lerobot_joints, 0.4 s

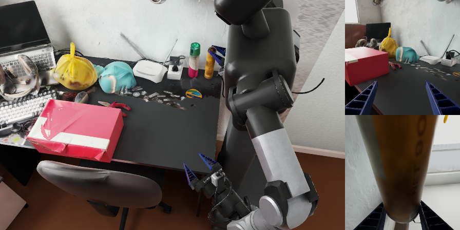R joints 37 -13 0 -70 -13 -90 101, 135 -374 184, 92 -16 36, 18 98 0, 44. L joints 29 57 -40 -84 16 -80 86, 149 237 160, 72 -67 18, -68 -73 -1, 70. Camera 138 743 1092, 10 -60 -79, -99 -17 0
{"right_j1.pos": 37.2, "right_j2.pos": -13.0, "right_j3.pos": 0.4, "right_j4.pos": -69.7, "right_j5.pos": -12.9, "right_j6.pos": -90.0, "right_j7.pos": 100.8, "right_grip.pos": 43, "left_j1.pos": 28.8, "left_j2.pos": 57.3, "left_j3.pos": -39.7, "left_j4.pos": -84.3, "left_j5.pos": 16.4, "left_j6.pos": -79.8, "left_j7.pos": 85.7, "left_grip.pos": 68}

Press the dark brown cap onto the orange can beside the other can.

{"right_j1.pos": 37.8, "right_j2.pos": -12.3, "right_j3.pos": -0.2, "right_j4.pos": -70.1, "right_j5.pos": -12.1, "right_j6.pos": -88.7, "right_j7.pos": 101.5, "right_grip.pos": 67, "left_j1.pos": 28.8, "left_j2.pos": 57.4, "left_j3.pos": -39.7, "left_j4.pos": -84.3, "left_j5.pos": 16.4, "left_j6.pos": -79.8, "left_j7.pos": 85.7, "left_grip.pos": 69}
